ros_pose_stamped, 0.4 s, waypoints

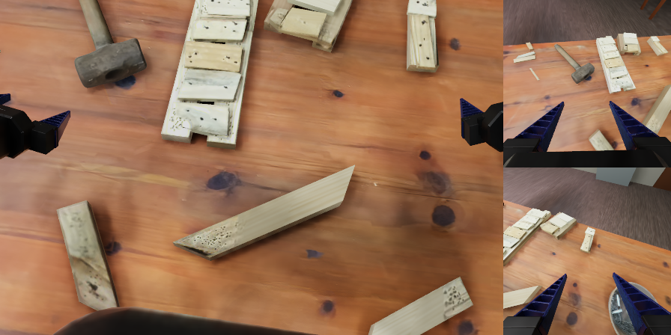R 514 -318 197, 74 20 -65, 34 -93 10, 90. L 417 303 189, 71 -20 -68, -19 -98 9, 93. Camera 141 -32 863, 32 4 -95, 13 -99 0
right_pose: {position: {x: 0.5138, y: -0.3183, z: 0.1969}, orientation: {x: -0.890, y: -0.180, z: -0.419, w: 0.026}}
right_gripper: {position: 0.0900}
left_pose: {position: {x: 0.4168, y: 0.3028, z: 0.1893}, orientation: {x: 0.913, y: -0.069, z: 0.393, w: 0.078}}
left_gripper: {position: 0.0927}

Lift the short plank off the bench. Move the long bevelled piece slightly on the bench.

right_pose: {position: {x: 0.4476, y: -0.3093, z: 0.1745}, orientation: {x: -0.868, y: -0.375, z: -0.323, w: -0.046}}
right_gripper: {position: 0.0749}
left_pose: {position: {x: 0.3434, y: 0.2745, z: 0.1543}, orientation: {x: 0.970, y: 0.045, z: 0.227, w: 0.074}}
left_gripper: {position: 0.0799}
